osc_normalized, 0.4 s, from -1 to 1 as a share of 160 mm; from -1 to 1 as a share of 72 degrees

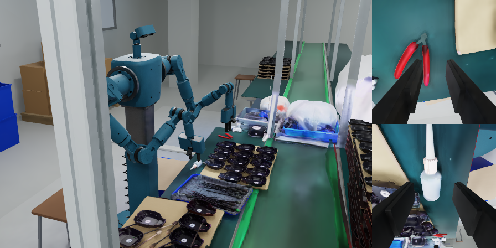R 302 59 64, 6 33 -94, -98 19 1, 44. L 379 534 77, 0 2 -100, -24 -97 -1, 27. Camera 850 -1618 913, -32 88 -34, 94 34 0

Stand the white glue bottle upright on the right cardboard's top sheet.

[0.007, 0.015, -0.043, 0.000, -0.002, 0.000, -0.25, 0.000, 0.000, 0.000, 0.000, 0.000, 0.000, 0.26]
